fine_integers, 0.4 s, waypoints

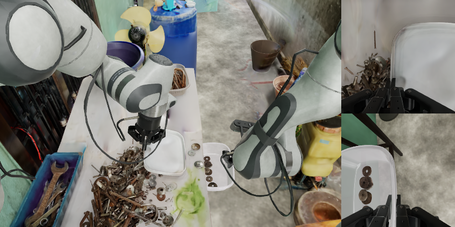R 481 -184 -49, 27 21 -94, -7 -97 -24, 10. L 499 136 59, -1 21 -98, -1 -98 -21, 4. Camera -104 45 753, 74 -1 -67, -3 -100 -3
48147,-18376,-4910,-28806,1504,-3918,1041,49950,13565,5858,-29303,171,186,376

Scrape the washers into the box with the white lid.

48086,-18376,-4951,-28806,1505,-3870,49,50208,13536,5689,-29258,163,115,0
